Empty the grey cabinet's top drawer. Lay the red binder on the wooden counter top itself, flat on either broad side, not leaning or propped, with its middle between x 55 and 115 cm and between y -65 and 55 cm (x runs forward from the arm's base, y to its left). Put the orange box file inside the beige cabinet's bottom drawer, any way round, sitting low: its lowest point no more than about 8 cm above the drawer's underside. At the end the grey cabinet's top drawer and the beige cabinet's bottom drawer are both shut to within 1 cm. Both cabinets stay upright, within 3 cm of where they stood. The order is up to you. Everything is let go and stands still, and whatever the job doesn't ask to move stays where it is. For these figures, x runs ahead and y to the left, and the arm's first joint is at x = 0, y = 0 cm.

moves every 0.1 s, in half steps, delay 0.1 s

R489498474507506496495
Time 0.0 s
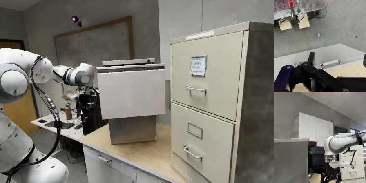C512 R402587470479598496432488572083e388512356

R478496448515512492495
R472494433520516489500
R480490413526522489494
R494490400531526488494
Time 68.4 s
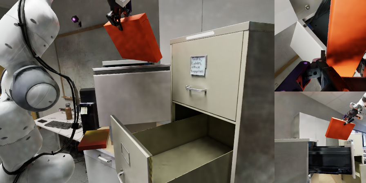C512 R482458445515565575436564457048e415512360

R505466491511502491490
R504466493511500491490
R498466499511498491490e493498502
R494466505509496492490
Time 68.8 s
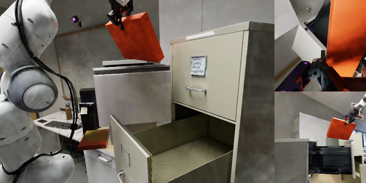C512 R484458442517565575435564459048e415512359

R491466510509496492490
R492468514509496492490e496498507
R492470514507498490490
R492470514507498490490
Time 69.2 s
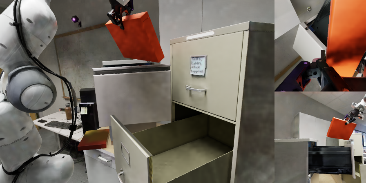C512 R484457441516564575435564459048e415512358

R492472512507498492490
R498478508506498493490
R501486504
R502492501
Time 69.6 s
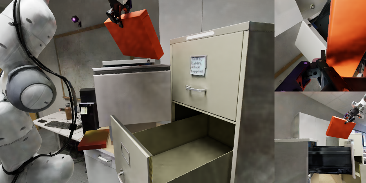C512 R483454443517561577438568460048e414512359

R500496500
hold
hold
hold
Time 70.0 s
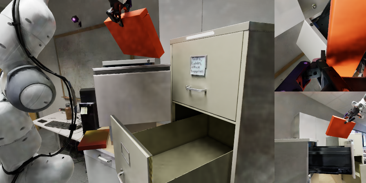C512 R483454443518560578439569461047e414512359

hold
R507492471500510500490
R513482443502518501490
R516478425504522501490
R518482409503526505490
R521488402502528507490
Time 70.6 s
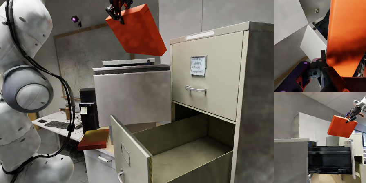C512 R485451437524559577437570466048e413512357

R519498406500528508490
R520508404499530512490
R518514403498530514490
R516518409498528514490
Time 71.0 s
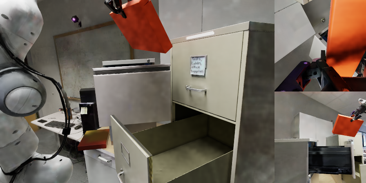C512 R490449424533558575432569477048e411512354

R517522407495530515490
R517526405495530515490
R518528411495528515490
R518528409497530516490
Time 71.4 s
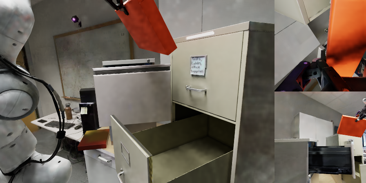C512 R494450411541559569426566487048e410512351

R519532408497532518490
R518534411497530518490
R520542412496532520490
R522550411496534522490
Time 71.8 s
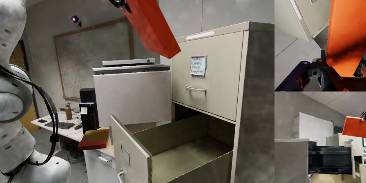C512 R497452398548562563422562498048e408513349

R522552419496532522490
R524572432494530527490
R527588445493530531490
R525592457493526531490
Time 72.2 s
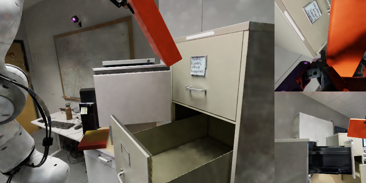C512 R501457387552567554418556510048e406513347

R525602472490524533490
R522608483492522533490
R515604492492520533490
R513606500492518533490
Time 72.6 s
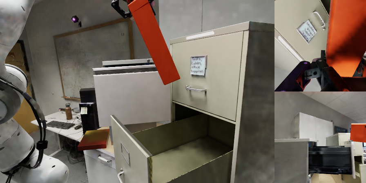C512 R506469383548575545413545519048e404513347

R511608505493518531490
R510602507493516529490
R511602512493516529490
R516602515493518529490
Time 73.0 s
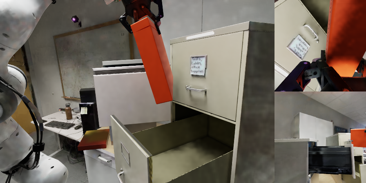C512 R510482385540583540409533525048e404513347

R516594515494518527490
R523594521495518526490
R528594527495516524490
R528588527498516522490
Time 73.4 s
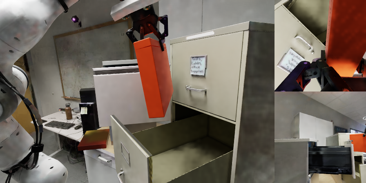C512 R513495388532588535407522531047e404513348

R522594523500512523490
R516598517504508522490
R509596513506504523490
R504600509508502521490
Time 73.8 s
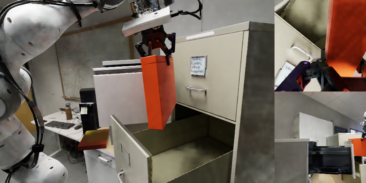C512 R519507392527591533408514536047e405512350

R500604508508502521490
R495600509508500521490
R488604511508498517490
R484604512506498514490
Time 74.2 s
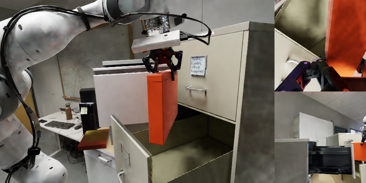C512 R522520393520592534408506538047e405513349

R480604511507496510490
R474606511506496508490
R470608510506494508490
R468608509505494506490
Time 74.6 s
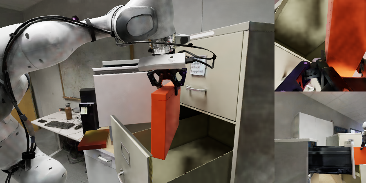C512 R525534393518592535408503540047e403513346

R468608509503494505490
R470608510501492504490
R470606510499492504490
R472608511499490502490
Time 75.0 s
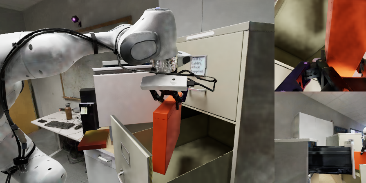C512 R527549394517591537409501541047e401514343

R474608511499490502490
R474606509499490502490
R474608509499490504490
R474602511499490504490
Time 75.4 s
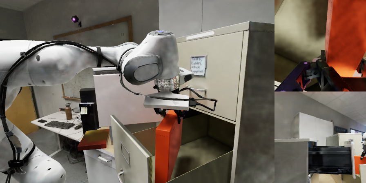C512 R528564394518591537409501541047e400514342

R473592513499490504490
R471572514499490504490
R470562516499490504490
R470552516499490504490
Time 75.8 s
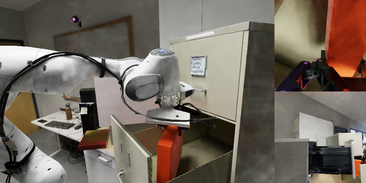C512 R529576394518591537409501541047e401514342

R470548516499490504490
R470542516499490504490
R470538518499490504490
R470534518499490504490
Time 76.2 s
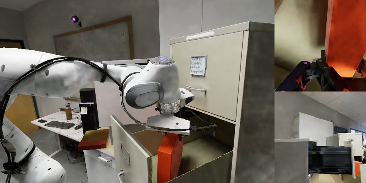C512 R529581393518591537409501541047e401514342

R469532520499490504490
R469532520499490504490
R469532520499488504490
R470528518498488506490
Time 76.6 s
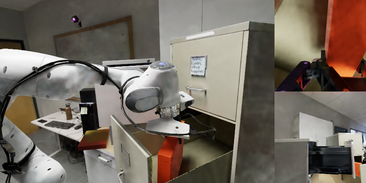C512 R529584393519591537409502542047e401514342

R470522518498488506490
R469516520499490504490
R469512522501490504490
R469512522501490504490
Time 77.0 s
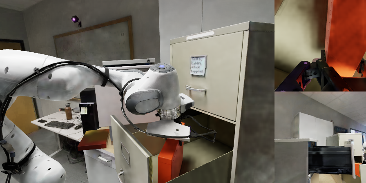C512 R530586393518591536409502541047e401514342

R469510520501490504490
R471510512501492504490
R476508505501494504490
R481506501
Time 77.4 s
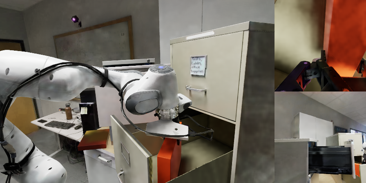C512 R528586396517591537407502538047e401515341

R484506499
R488506499
R492506498
R497506497
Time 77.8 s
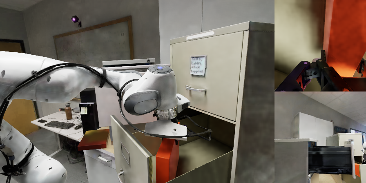C512 R526586396516591538407501536047e401515339

R499506498
R499506498
R499506498
R499506498
R499506498
R499506498
R499506498
R499506498
R499506498
R499506498498502501525
R499506498498502501525
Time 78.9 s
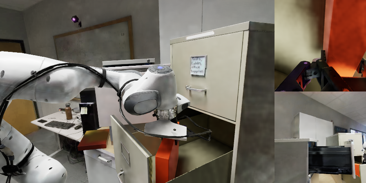C512 R526586396515591538407501536047e400516339

R501506498498502501525
R511498499499502496518
R517492499500500494510
R516490501500500494500
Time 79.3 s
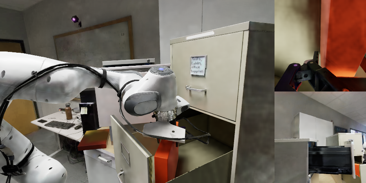C512 R524588396512592537407497537071e401515339

R516490501500500494500
R515492500500500494500
R512492501
R508496500
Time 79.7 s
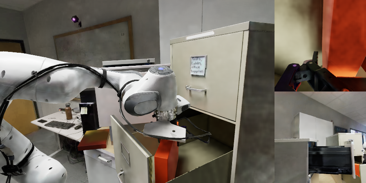C512 R525588396514592537407499538072e401515339

R504498501
hold
hold
R498458499
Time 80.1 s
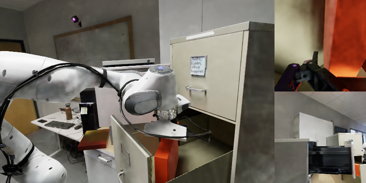C512 R526587396515592537407500537072e401515339

R498414501
R479386529513492498495
R456376558523484499495
R432380584536478498467
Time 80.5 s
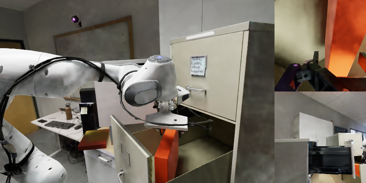C512 R527577398517591538407503535068e400515339

R417384597542474498471
R410388601545470496460
R406388601547468497460
R404392601547468497460
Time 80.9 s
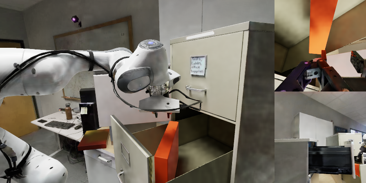C512 R519560412516582554403502526042e397518333

R402396600545468496465
R416422594534474499473
R430448588525482501482
R452476571516490503491
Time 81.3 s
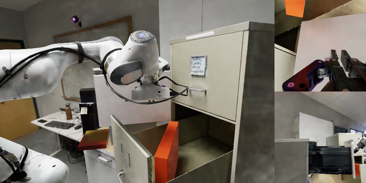C512 R509545426511571570401502513007e397521327

R468494559512494503500
R477502558509498505500
R481504563507500506500
R481504580508500507500
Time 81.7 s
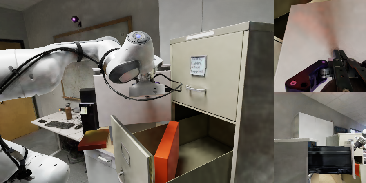C512 R505542434509568572400503509002e398521327

R478504604510500507497
R479504608510500507497
R478504619512500508498
R479504621512498508500
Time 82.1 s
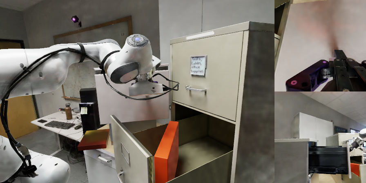C512 R504542443509567574400503508000e400520329

R478504617512498508500
R480504617513498506500
R480502619513498506500
R479502615513498506500
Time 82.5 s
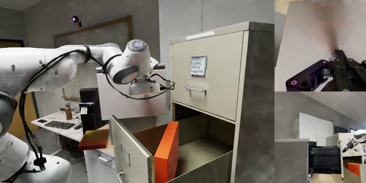C512 R503542457508563577400503508000e404518334

R478502617513498506500
R480502617511496505500
R479502613511494505500
R480502617511494505500
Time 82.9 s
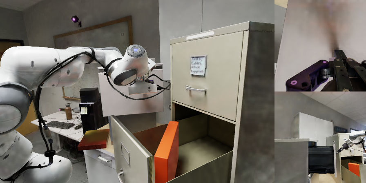C512 R501542471508559580400502508000e408515340

R480500619511494505500
R481500615511494505500
R480500617512494503500
R480500619510494503500
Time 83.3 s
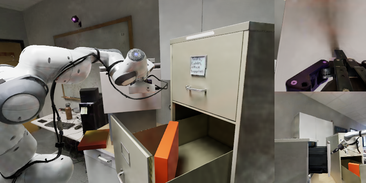C512 R500543485506555583400502506000e412514348

R481500615510494503500
R480498617510494503500
R480498619510494503500
R481498615510496503500
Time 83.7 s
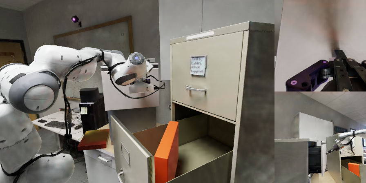C512 R498543499504551586400501504000e415512358

R480498611508496502500
R481498601506496502500
R484498589
R484496575
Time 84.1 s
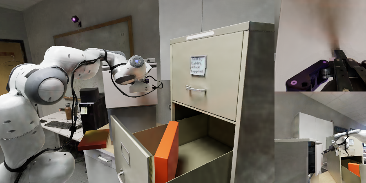C512 R497543512503548588400501503000e415512369

R486496563
R487496550
R488496542
R489496536503496505500
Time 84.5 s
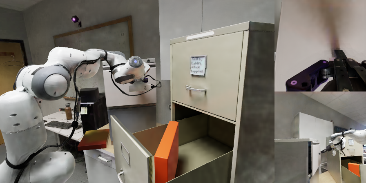C512 R496543520504548588400502503000e414512377

R489496530503496505500
R490496528
R490496528
R490496528
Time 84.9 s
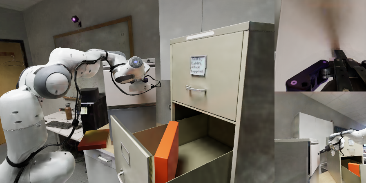C512 R496543523503547588400502503000e413512381

R489496524
R490496520
R491496516
R490496512
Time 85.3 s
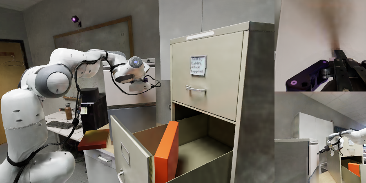C512 R496543525503547588400502503000e413512383

R491496510
R491496510
R491496510
R491496510
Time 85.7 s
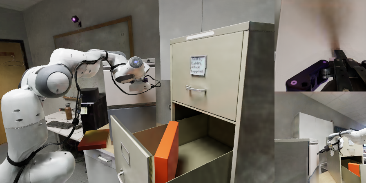C512 R496543525503547588400501502000e412512384

R491496508
R492496506
R491496504
R493496502
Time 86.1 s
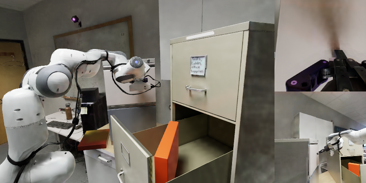C512 R495543526502547588400501502000e412513385

R493496502
R493496502
R493496502
R493496502
R493496502
R493496502
R493496502
R493496502
R493496473
R496496443
R498496416499500502500
R495502388497502503500
R493506369496506505500
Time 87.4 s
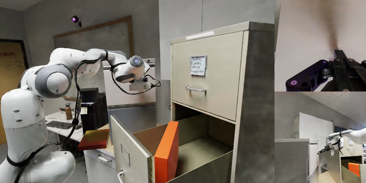C512 R495542523501548588400501501000e413512381

R487508367498506506500
R479506365498506506500
R474508367497506503500
R475508372498506501500
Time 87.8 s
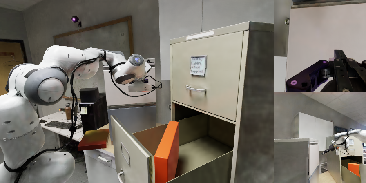C512 R495543509502551586400498503000e415512366

R473508373496508501500
R473508373496508501500
R472508377496508501500
R468508376494508500500
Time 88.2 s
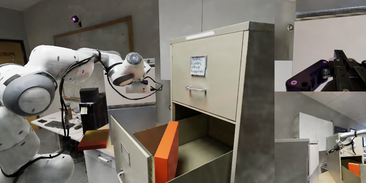C512 R494544494503553584400496506000e413513352

R466510373492508500500
R463510377492508500500
R464510375492508500500
R462512374492508498500
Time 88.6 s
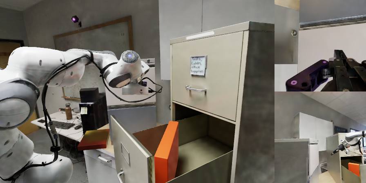C512 R492544480505556583401494509000e408515341

R463512379490508497500
R461512378490508497500
R461512378490510497500
R462512382490510497500
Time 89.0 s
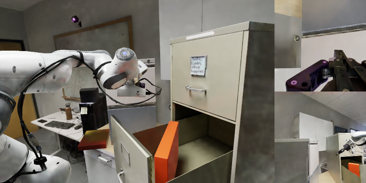C512 R489544466506559580401493512000e400519331

R462514380488510497500
R460514380488512497500
R463514385488512497500
R463514385488512497500
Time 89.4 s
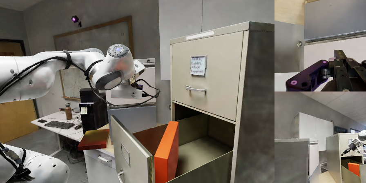C512 R486545451508563577402492516000e391523324

R461516384489512495500
R464516389487512494500
R462518389487514494500
R462518387487514494500
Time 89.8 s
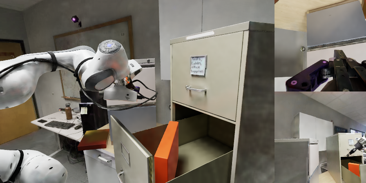C512 R482545437509566575402492519000e382529319

R463520391487514494500
R464520389487516494500
R464522389487516494500
R465522394487516494500
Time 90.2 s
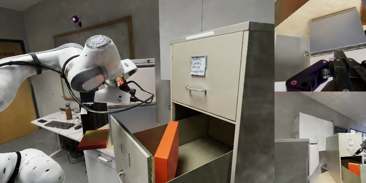C512 R478545423511569571403492524000e372535316

R465524394485516494500
R465526392485516494500
R468526397485516494500
R470530395485516494500
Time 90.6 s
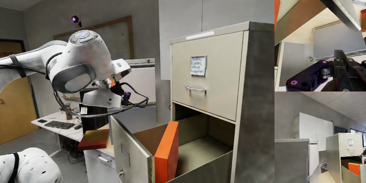C512 R474546409514573567404492528000e364541315

R471532393487518494500
R474534397487518494500
R479540396487518494500e441566495
R480548396487516494500e445566496
